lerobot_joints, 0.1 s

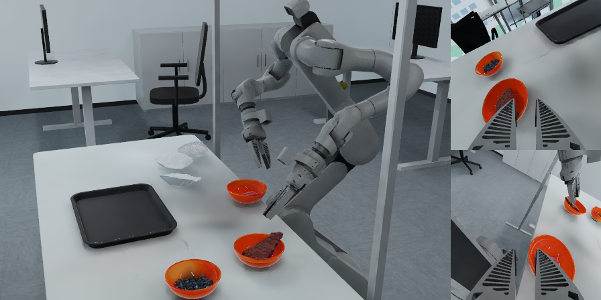R joints -76 -58 -21 -151 -17 -10 61, 138 53 116, -12 72 -69, 81 47 35, 40. L joints 134 -3 -36 -155 -7 27 -11, 204 463 116, 68 26 -68, 1 -94 -35, 40. Base. Camera 540 1900 864, -13 -93 -34, -99 14 0
{"right_j1.pos": -76.2, "right_j2.pos": -58.4, "right_j3.pos": -21.0, "right_j4.pos": -151.4, "right_j5.pos": -16.8, "right_j6.pos": -10.0, "right_j7.pos": 60.9, "right_grip.pos": 33, "left_j1.pos": 134.1, "left_j2.pos": -2.7, "left_j3.pos": -35.5, "left_j4.pos": -155.1, "left_j5.pos": -7.0, "left_j6.pos": 26.7, "left_j7.pos": -11.4, "left_grip.pos": 33, "forward.pos": 0.0, "left.pos": 0.0, "turn_left.pos": 0.0}

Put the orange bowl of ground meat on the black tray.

{"right_j1.pos": -76.2, "right_j2.pos": -58.4, "right_j3.pos": -21.0, "right_j4.pos": -151.4, "right_j5.pos": -16.8, "right_j6.pos": -10.0, "right_j7.pos": 60.9, "right_grip.pos": 34, "left_j1.pos": 133.2, "left_j2.pos": -2.1, "left_j3.pos": -35.2, "left_j4.pos": -154.7, "left_j5.pos": -7.0, "left_j6.pos": 27.2, "left_j7.pos": -11.3, "left_grip.pos": 34, "forward.pos": 0.0, "left.pos": 0.0, "turn_left.pos": 0.0}
